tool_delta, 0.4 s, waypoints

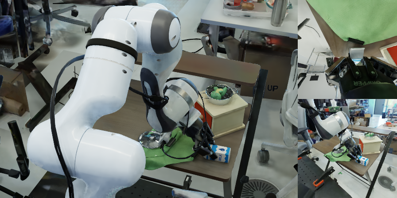R 226 1106 1204, 62 77 -16, 26 0 97, 37. Camera 1129, 0 59 81, 100 0 0

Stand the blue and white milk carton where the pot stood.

R473498468500500500463
